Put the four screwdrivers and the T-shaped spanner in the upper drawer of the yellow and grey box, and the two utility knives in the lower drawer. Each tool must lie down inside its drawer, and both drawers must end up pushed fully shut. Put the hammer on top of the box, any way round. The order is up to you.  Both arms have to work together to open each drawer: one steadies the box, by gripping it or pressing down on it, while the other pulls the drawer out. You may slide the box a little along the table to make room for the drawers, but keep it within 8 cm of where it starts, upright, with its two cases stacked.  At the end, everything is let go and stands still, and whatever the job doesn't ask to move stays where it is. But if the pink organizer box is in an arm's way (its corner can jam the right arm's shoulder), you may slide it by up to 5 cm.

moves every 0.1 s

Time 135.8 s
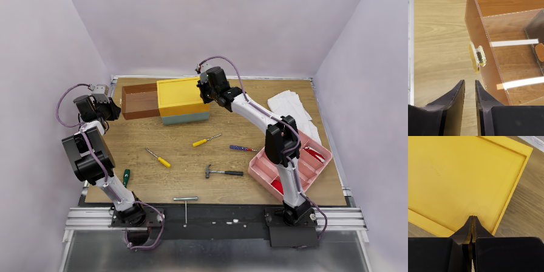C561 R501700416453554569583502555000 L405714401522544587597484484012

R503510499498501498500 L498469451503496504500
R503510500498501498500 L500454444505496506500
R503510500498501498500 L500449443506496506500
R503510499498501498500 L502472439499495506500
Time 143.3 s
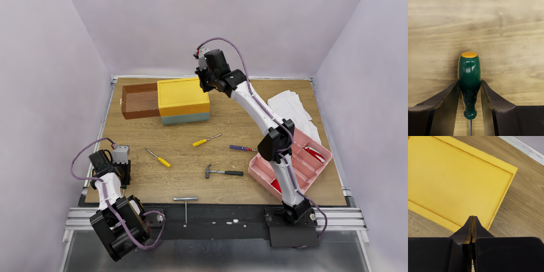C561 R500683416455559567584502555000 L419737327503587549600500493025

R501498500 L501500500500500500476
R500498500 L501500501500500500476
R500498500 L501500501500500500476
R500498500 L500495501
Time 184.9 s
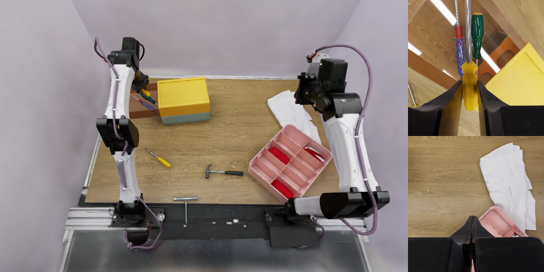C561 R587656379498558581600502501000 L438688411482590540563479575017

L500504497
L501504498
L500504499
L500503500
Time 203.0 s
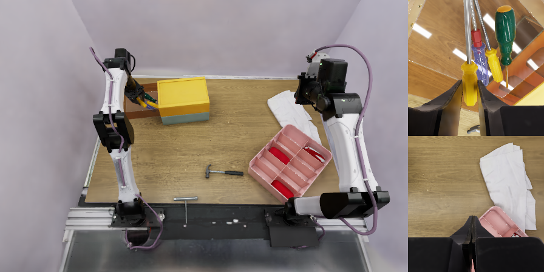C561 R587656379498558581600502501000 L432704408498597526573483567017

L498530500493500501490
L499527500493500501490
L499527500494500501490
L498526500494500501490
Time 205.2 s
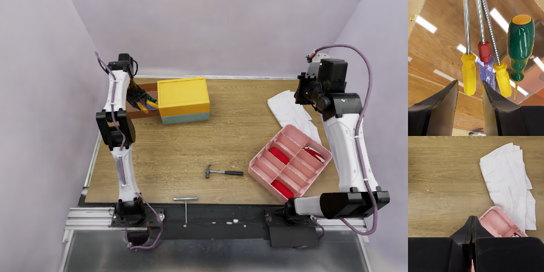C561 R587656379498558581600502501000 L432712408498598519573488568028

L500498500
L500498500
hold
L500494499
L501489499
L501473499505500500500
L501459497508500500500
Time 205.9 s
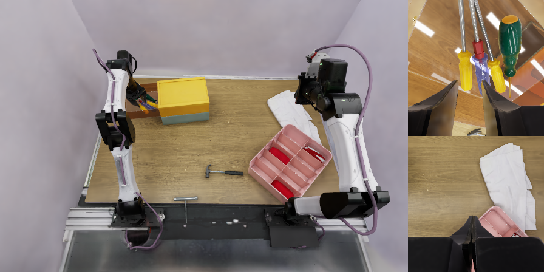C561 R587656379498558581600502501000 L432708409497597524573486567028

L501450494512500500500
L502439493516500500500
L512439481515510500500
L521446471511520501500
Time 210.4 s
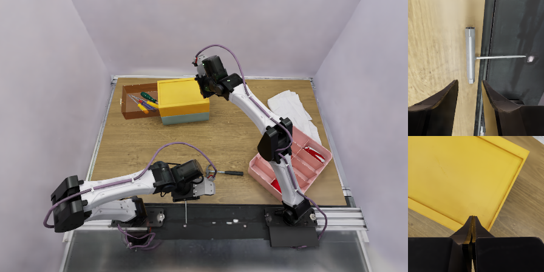C561 R501692414457565563583501555000 L482720305534594500501500400029

L511521503500501501508
L510520503500501501507
L512523503
L513520504
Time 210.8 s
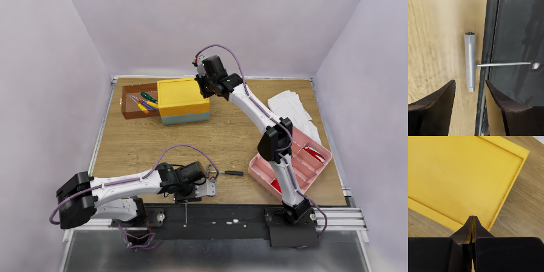C561 R501692414457565563583501555000 L483726305532595500501499400036

L513518504
L510519503
R500498501 L508516503
R500497501 L507514502
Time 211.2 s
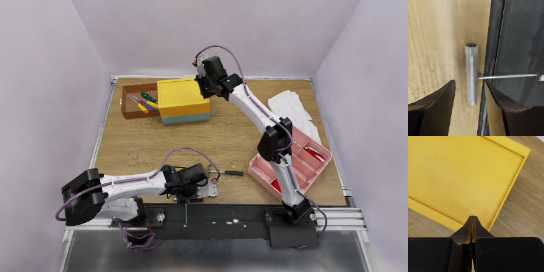C561 R501693414457566562583501555000 L485731306532595500501499400036

R500497501 L505512501
R500497501 L505511501
R500497501 L504511501
R499497500 L503512501
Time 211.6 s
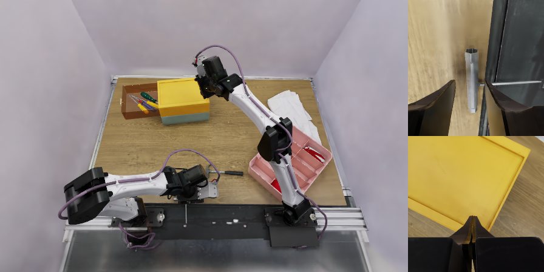C561 R501693414457565562583501555000 L486734306533594500500500400036

R499497500 L503511501
R499497500 L503508501
R500498501 L503505501
R500498501 L502503501
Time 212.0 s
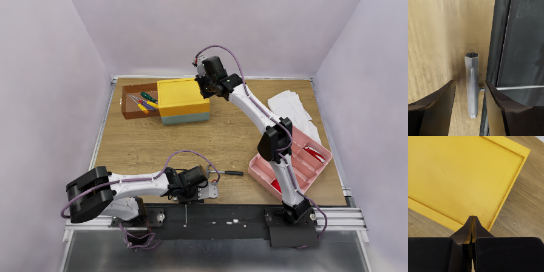C561 R501693414457565562583501555000 L486736306534594500500500400036

R500498501 L501503500
R499498500 L501503500
R500498500 L500503500
R500498500 L500502500
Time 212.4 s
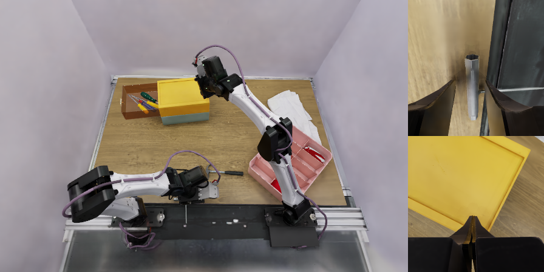C561 R501693414457565562583501555000 L486737306533594500500500400036

R500498501
hold
hold
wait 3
L500500500501500500464
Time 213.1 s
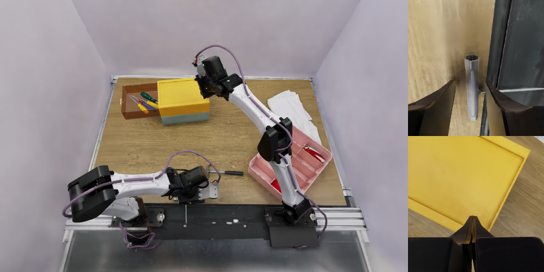C561 R501693414457565563583501555000 L486737306533594500500500400031

L500500500501500500464
L499500501500500500475
L499500502500499500486
L499500502500499500486
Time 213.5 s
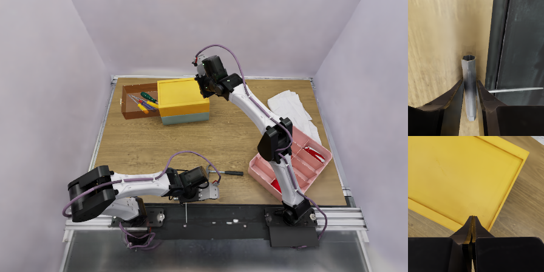C561 R501692414457565563583501555000 L487737306534594500499500400015

L499500501500500500486
L499494501
L499488500
L499469500501498500490
L499450500502496499490
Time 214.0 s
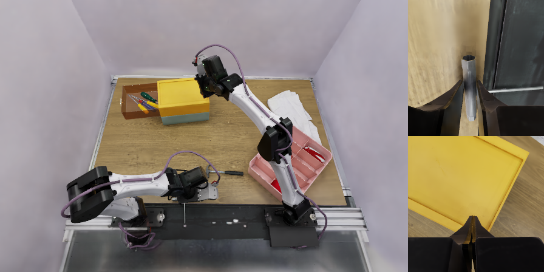C561 R501692414457565563583501555000 L485735305532595499500499400015

L502429505503493497490
L501418508504490496490
L487425521504488498490
L472437533503486500490
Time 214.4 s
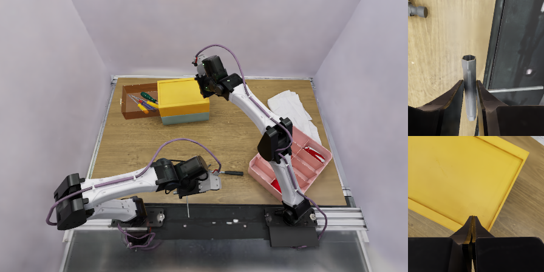C561 R501692414457565563583501555000 L487713309539592506508503400015

L461451548503485501490
L457459555503487501490
L461461555504492500490
L465461554504496498490
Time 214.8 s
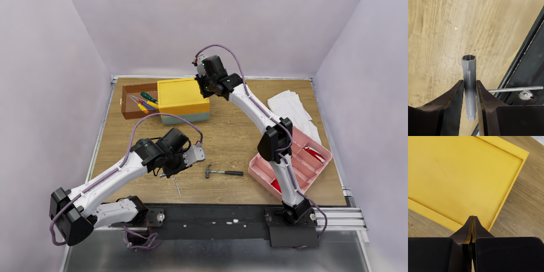C561 R501692414457565563583501555000 L474702326535592518531507405015

L469462554504498497490
L471463555503499497490
L472463555504499496490
L473461555504499496490
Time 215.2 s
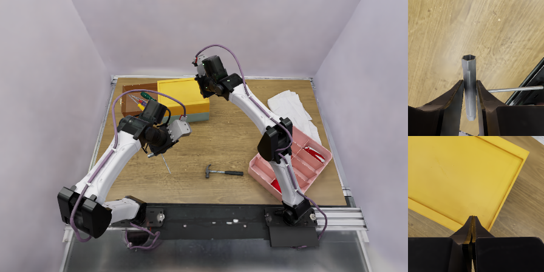C561 R501692414457565563583501555000 L462693344533591524541509409015

L473461555505498495490
L473461556505497495490
L473462556505496495490
L473462556504496495490
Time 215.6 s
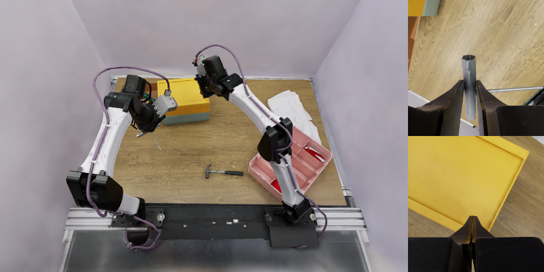C561 R501692414457565563583501555000 L451684363532589531550512414015

L473462555504495494490
L473462555504495494490
L472464554504493494490
L473465554504492494490
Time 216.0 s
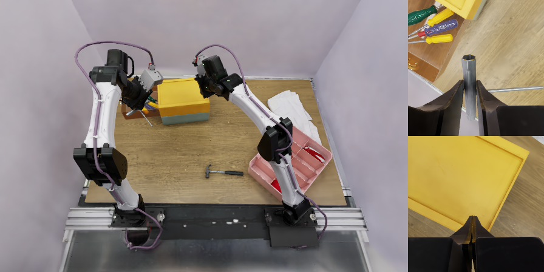C561 R501692414457565563583501555000 L440675382531587539559515420015

L473474554505490494490
L473483555506489493490
L476501554506489493490
L479513555506489493490
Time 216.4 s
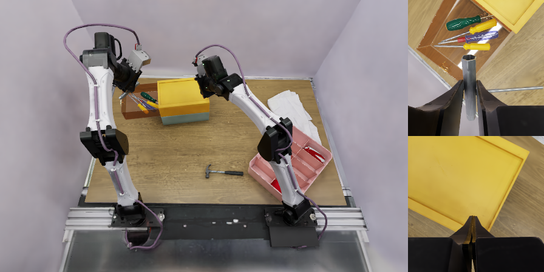C561 R501692414457565563583501555000 L430673400528584546568517428015

L484527553505490493490
L488532556506490493490
L491525548507491494490
L493518539507492495490
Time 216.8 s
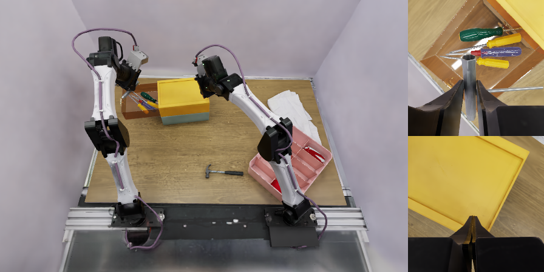C561 R501692414457565563583501555000 L426687413528583548575513435015

L496505525506495496490
L497497515505497497490
L497493510505498498490
L497492508504498498490
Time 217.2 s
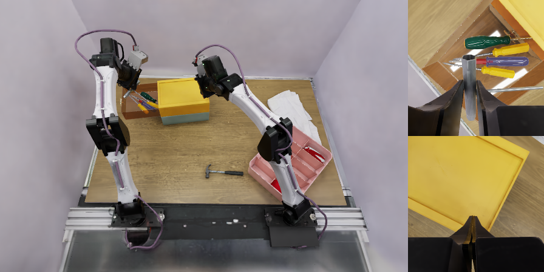C561 R501692414457565563583501555000 L426689416527582550577513437015

L497491507505499499490
L497491506504499499490
L497492505504499499490
L499493504503500499490
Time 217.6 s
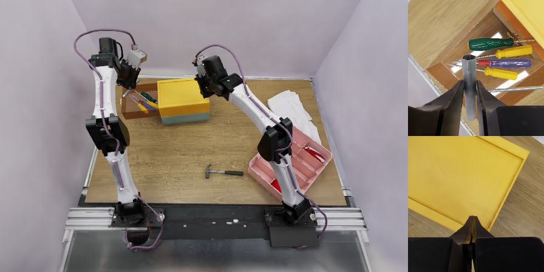C561 R501692414457565563583501555000 L425689417527581552577514438015

L500493503
L502494501
L503495501
L502497500
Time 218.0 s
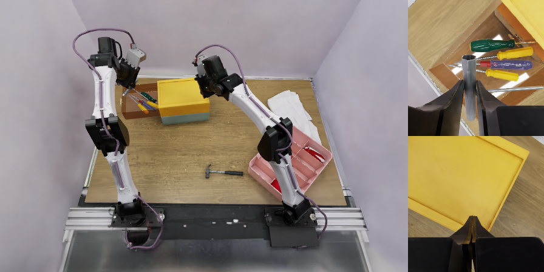C561 R501692414457565563583501555000 L425688418527580553578514438015

L501497500
L501497500
L500498500
hold
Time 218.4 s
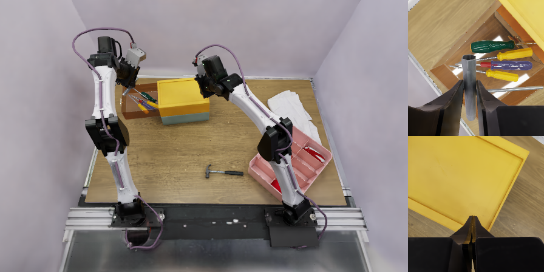C561 R501692414457565563583501555000 L425687418528580554577515438015

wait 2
L509503501499499504490
L517506502499498508490
L516518502496498508490
L513530502494498507490
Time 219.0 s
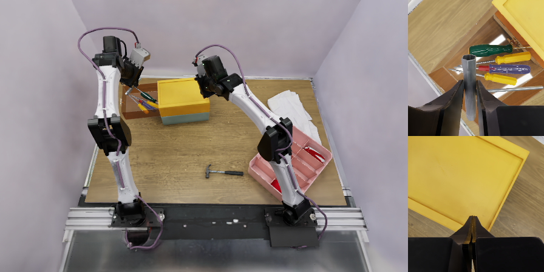C561 R501692414457565563583501555000 L429688419526581553576517438015

L505539500491498505490
L497543499490496504490
L495541499491496503490
L496535498492497503490
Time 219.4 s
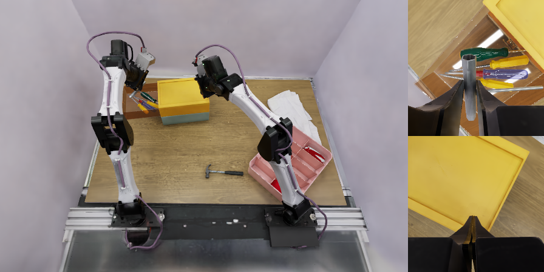C561 R501692414457565563583501555000 L431695419525584549576515437015

L496532498493497503490
L497528499493497503490
L497529498493497503490
L497530498493497503490
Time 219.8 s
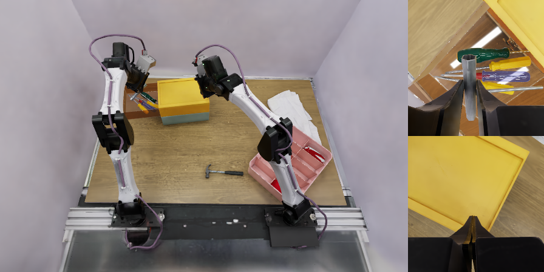C561 R501692414457565563583501555000 L431699420524585547576513437015

L496528497493498503490
L497527497493498503490
L497528497493498503490
L497526496493498503490
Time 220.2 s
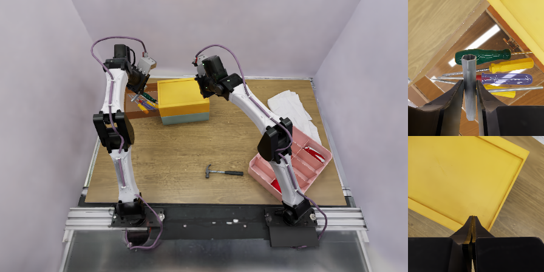C561 R501692414457565563583501555000 L431702420524586545577511437015

L497521496494498503490
L497517496495498503490
L497516496495498503490
L497516496495498503490
L497516496495498503490
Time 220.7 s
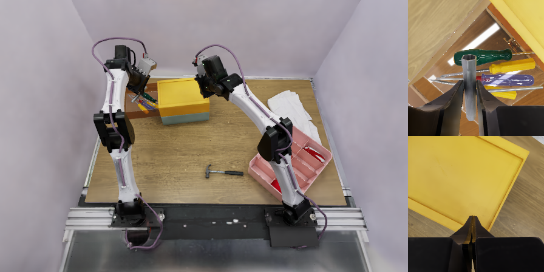C561 R501692414457565563583501555000 L430703420524587544577511437015

L498515496496498502490
L499511496497499502490
L501506496
hold
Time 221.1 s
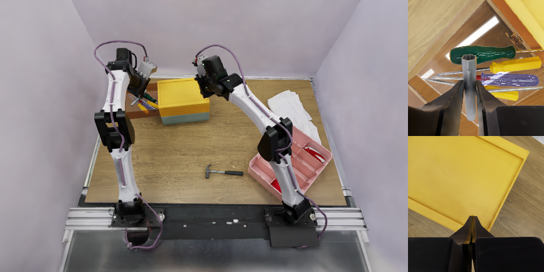C561 R501692414457565563583501555000 L430707419521589541578510438015

L502497501
L502497501
L501497501
L500497500
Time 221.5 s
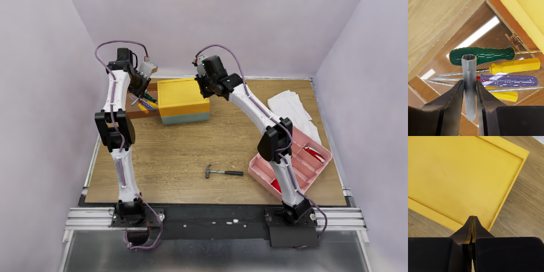C561 R501692414457565563583501555000 L430707419521589541577510438015

L500498500
L500498500
L500496500
L500495500
L500495500
L500496500501500499514
